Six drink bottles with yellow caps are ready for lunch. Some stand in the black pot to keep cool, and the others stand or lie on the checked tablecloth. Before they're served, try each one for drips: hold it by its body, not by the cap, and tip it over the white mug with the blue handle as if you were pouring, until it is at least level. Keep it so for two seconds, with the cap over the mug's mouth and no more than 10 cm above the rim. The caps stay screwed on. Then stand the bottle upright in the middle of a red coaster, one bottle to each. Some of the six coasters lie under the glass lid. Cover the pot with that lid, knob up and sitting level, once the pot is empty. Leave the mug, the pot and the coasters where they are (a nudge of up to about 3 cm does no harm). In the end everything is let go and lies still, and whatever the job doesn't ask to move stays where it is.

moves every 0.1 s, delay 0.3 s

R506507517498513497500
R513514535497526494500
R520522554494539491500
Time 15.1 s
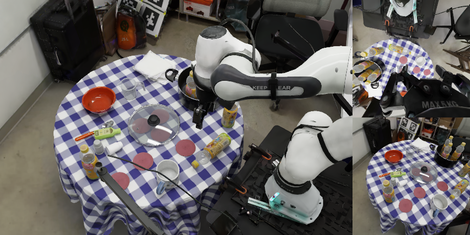C552 R525725418501599489452491413084e634646376

R524527567492547489500
R525528571490550490500
R524527570490551491500
R521524567490549493500
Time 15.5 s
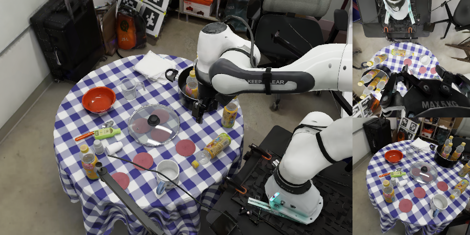C552 R528728427502599485431491428084e630645376

R518522564490548494500
R515520562489548496500
R514520562488548498500
R514520563488548500500
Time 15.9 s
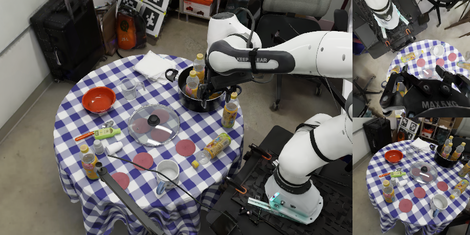C552 R538738447501597475405493471084e620641381

R516521564488548501500
R516521564488548502500
R517521565489548503500
R517521566489548504500
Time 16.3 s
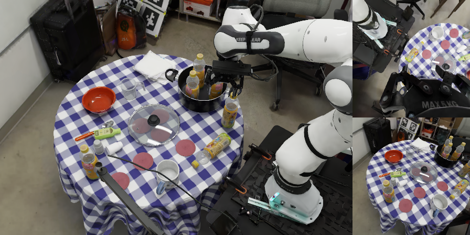C552 R545745464489594467402495519084e612640390

R518521567490547505500
R519520568490547506500
R519521569491547507500
R520521570492547508500
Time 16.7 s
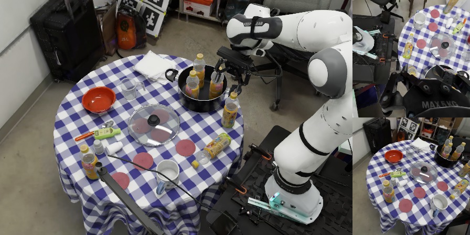C552 R551752481469589467422496563084e608640401

R521521570493547509500
R522520568494545509500
R522519567496543509500
R519515557497536508500
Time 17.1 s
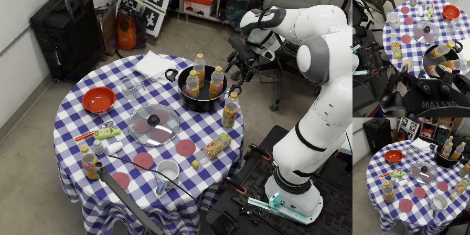C552 R558759500449584480460497592084e605641411

R515511548498529507500
R509505532498519504500
R504501522499511503500
R501497514499506502500
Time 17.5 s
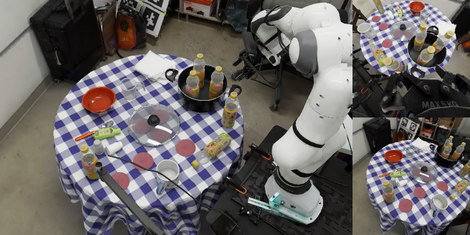C552 R565765517438579501500499600084e603644419

R500496511500504501500
R500496509500503501500
R500496508500503501500
R500497506
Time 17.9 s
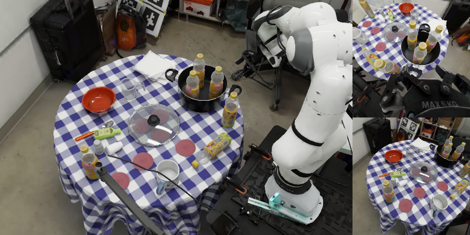C552 R566767522437577507510500599084e602645422

R501499504
R501500502
hold
hold
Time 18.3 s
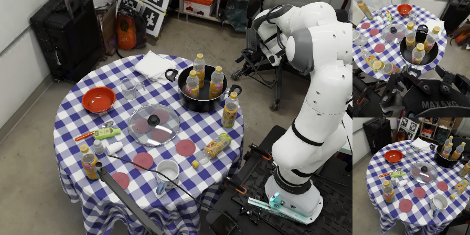C552 R566765523436577508512500599084e602645422

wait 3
R484518501
R469536502
R454555503
R445569504
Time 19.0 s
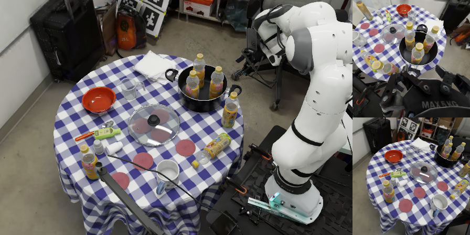C552 R566766524436577508513500599084e601645423

R451564505500497498500
R460554506501497498500
R477533508501498498500
R489516508502498499500
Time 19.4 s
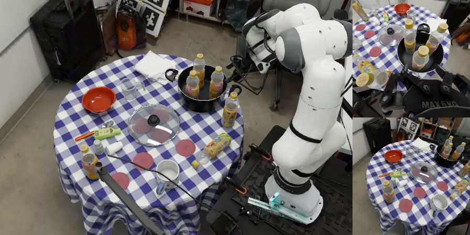C552 R554778524435576509515501599084e596649430

R496504506503498500500
R499498504503499500500
R499497502503499500500
R500498500
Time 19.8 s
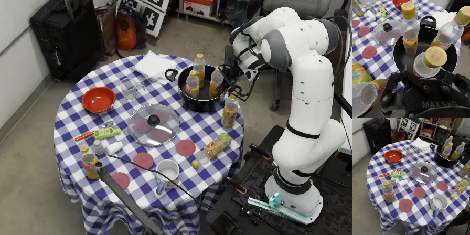C552 R547790525436577507514503599084e589655438

R499499499502499500460
R499500499501499500460
R499500498501499500460
R499500498500499500460
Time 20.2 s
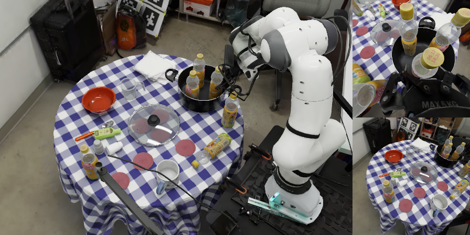C552 R547790526436577508514501599083e589656439

R499500498500500500460
R499500498500500500460
R499500498500500500460
R499500498500500500460
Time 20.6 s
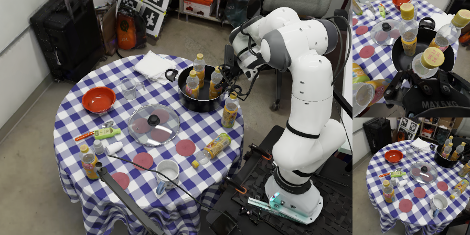C552 R546790526436576508513500599060e589656439

R499500498
R499500498
R499500498
R500500498
R501500498
R501500498
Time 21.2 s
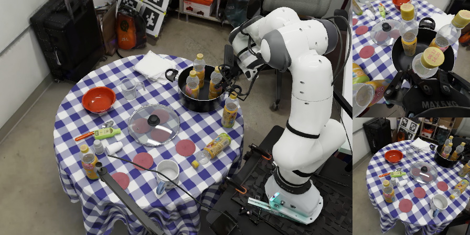C552 R546790526436576508513500599060e589655438

R501500498
R501477498
R500453498
R496425497499498498490
R492402495499496497490
R480402488498492493490
R471411481498488490490
R466442469498483483490
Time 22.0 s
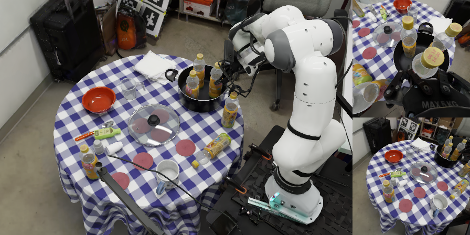C552 R545780527437577508511499599060e591652434

R465469463498480478490
R475492454500478472490
R485505447502477469490
R489511442505477468490
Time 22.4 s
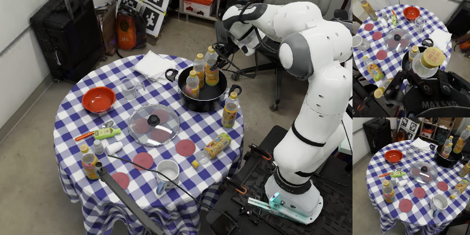C552 R536756521445584500497497600060e596645420

R490512437507477469490
R483513435509477471490
R477514435511477473490
R474515436514477474490
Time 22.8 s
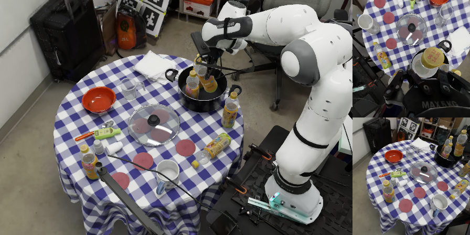C552 R528758505473596493470499595060e594643414

R474516438516477475490
R476517441518477476490
R477516443520477478490
R478517447522477479490
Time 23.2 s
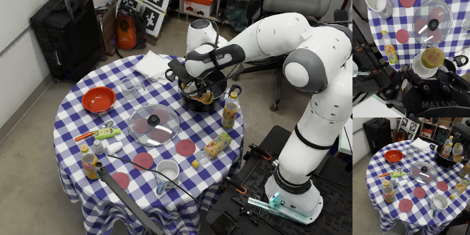C552 R519764483501600500446501584060e592642409

R478517450523477480490
R478518455525477481490
R477518460527477482490
R477517467529478484490
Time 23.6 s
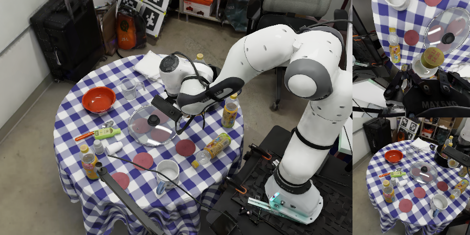C552 R510771462519596522425500566060e587643405

R476515471531478486490
R474513478532479488490
R471511482532480491490
R472508489528483494490
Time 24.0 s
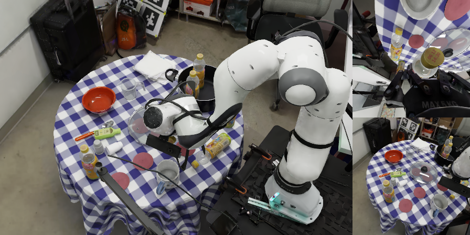C552 R505777445526583550410502544060e578645401

R473506494525486496490
R478501502518492499490
R481496508512496500490
R483493511508499502490
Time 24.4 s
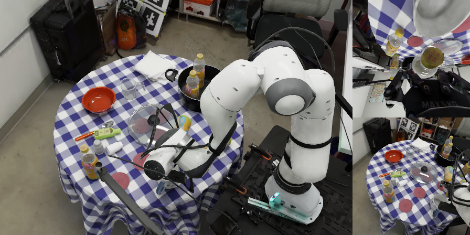C552 R502782435520564574403503523060e567650398

R484490513507500502490
R486489512506500502490
R487491512506500502490
R489494509505500502490
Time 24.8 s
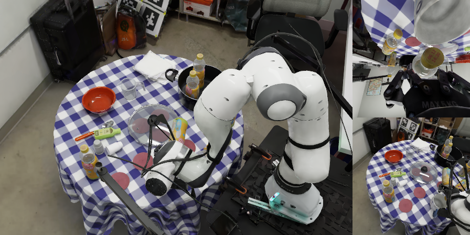C552 R500784434517557580402503518060e561653397

R493498506503500501490
R497500504
hold
hold
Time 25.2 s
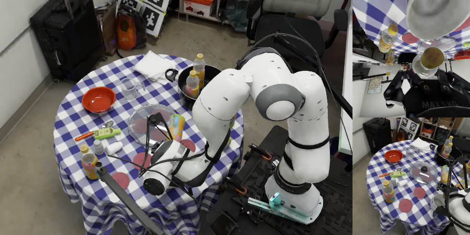C552 R497782436516554583402501518060e561654397

hold
R501499498
R501499499
hold
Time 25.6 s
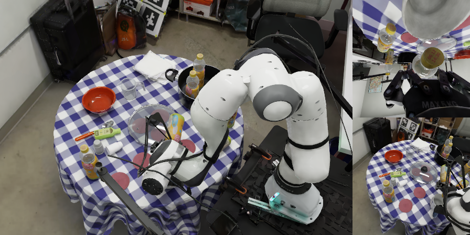C552 R496782437516553583402500518060e560654397

hold
hold
hold
hold
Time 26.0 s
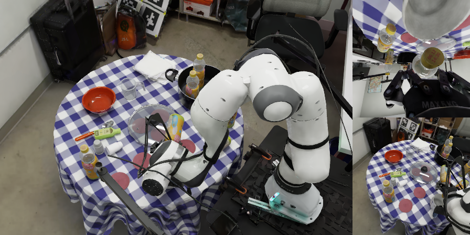C552 R496782437515553583402500518060e560654397

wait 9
R503496502489504502490
R504494505479509505490
R506491510467513508490
R507485515461515510490
R508483516460514513490
R508483514461514515490
R509486510464512516490
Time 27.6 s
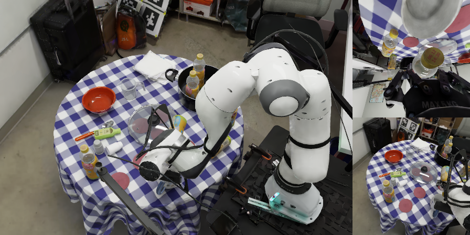C552 R497782437520569570404500527060e566651399

R508489507466512516490
R507491506468511517490
R506492507470511518490
R506493508472510518490
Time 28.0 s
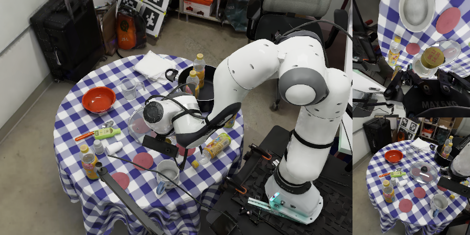C552 R500777442517592534409501542060e580644402

R506494510474510518490
R506494510476511519490
R506495510476511519490
R507496510477511520490
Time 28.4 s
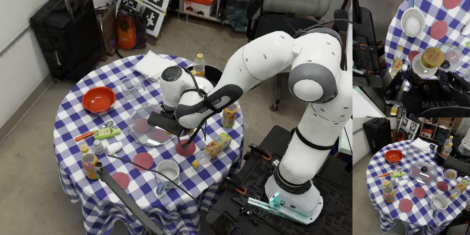C552 R502775444503600501415502553060e588642402

R508497510476512521490
R509499509476512522490
R510501508476512522490
R508510508479511521490
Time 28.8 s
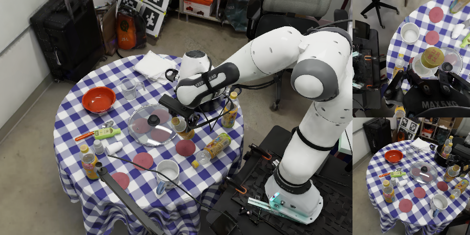C552 R505774447483596477422501562060e592641403

R506519508481510519490
R501536506487506513490
R498550505492503507490
R494545504497501501490
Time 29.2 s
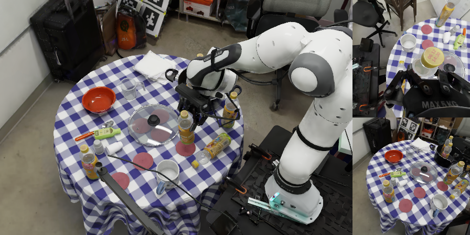C552 R509774448459582460430499571060e593642407

R491536505499500498490
R488522509
R485511509
R486506508
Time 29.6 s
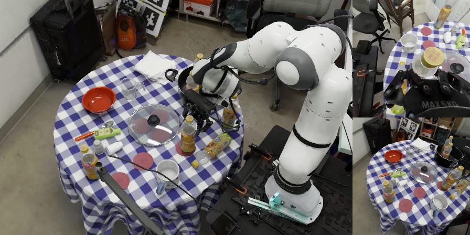C552 R512785447452575455432500573060e587644413

R488505508
R490505508
R491505508
R492505506
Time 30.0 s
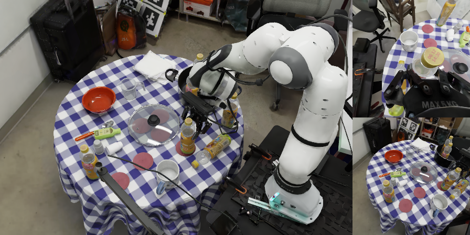C552 R511788447454576455431501572060e584646416

R494505504
R497504503
R499502502
hold
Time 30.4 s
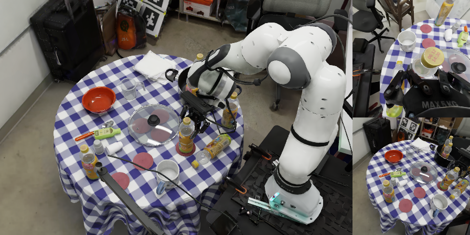C552 R509788449453576456432500573060e583646416

hold
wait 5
R501500501500500500525
R501501499500500500525
R500501498500499500525
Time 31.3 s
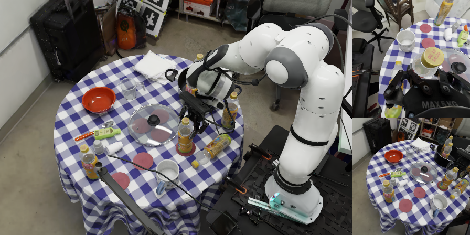C552 R508789449453576456432501573060e582647417

R500501498500499500519
R512482509500500500511
R524464520
R537447537500503500500
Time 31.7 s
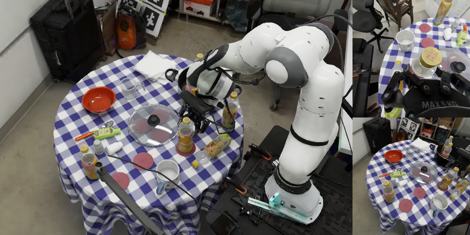C552 R508789450452576456432500574078e583647417

R547433548499507500500
R548440563499516500500
R545453572499523499500
R540473578498529499500
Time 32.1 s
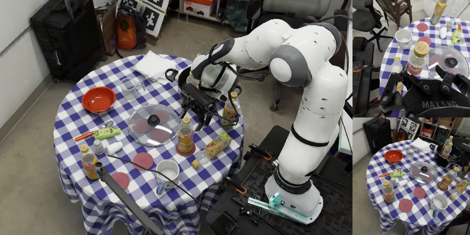C552 R513782458452577458434499575084e587645416

R534488582497532498500
R530497584497533498500
R525501587497535499500
R524503589497535499500
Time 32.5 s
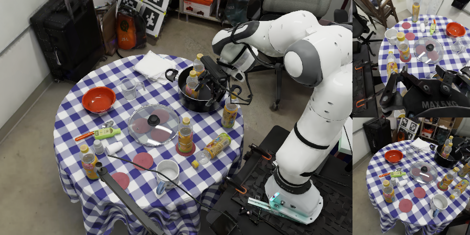C552 R526768483442577473455497589084e596643414

R524503590497535499500
R524503588497533499500
R523502586498532500500
R519502573498528500500
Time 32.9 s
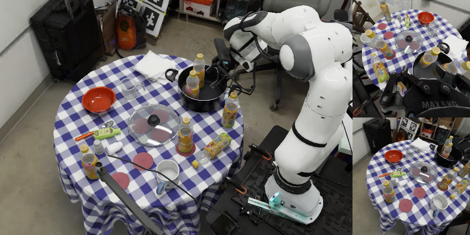C552 R536766510436577495490498600084e595645420

R516502561498523500500
R509502538498515500500
R503502521499508500500
R500502509499504500500
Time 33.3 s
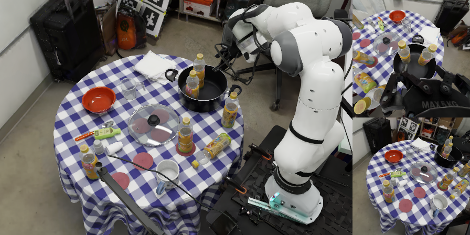C552 R543766534437576515522499597084e592649428

R499501503
hold
hold
hold
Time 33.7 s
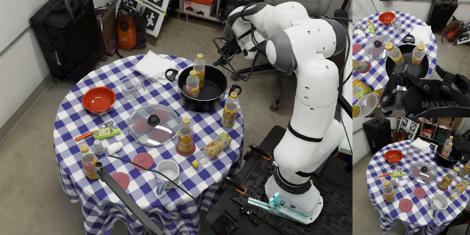C552 R545766541439576520531500595084e590651431

hold
hold
hold
hold
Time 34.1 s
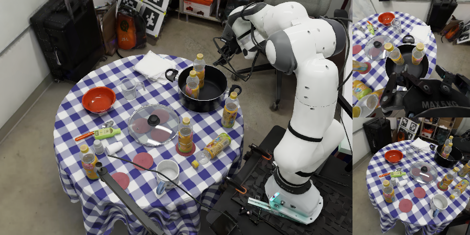C552 R545766541439576520532500595084e590651431

hold
hold
hold
R486518505
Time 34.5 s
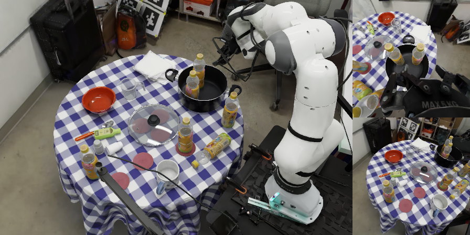C552 R545766541439577520532501595084e590651431

R471536509
R456555514
R447568518
R452563519501497498500
R461553519502497499500
